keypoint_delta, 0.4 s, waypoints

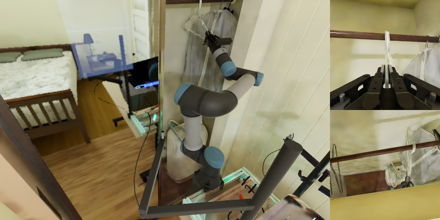R 266 162 1064, -28 -50 82, 95 0 32, 7. Camera 1039, 0 56 83, 100 0 0

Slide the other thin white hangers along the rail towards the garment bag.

R521501526541501514530501503
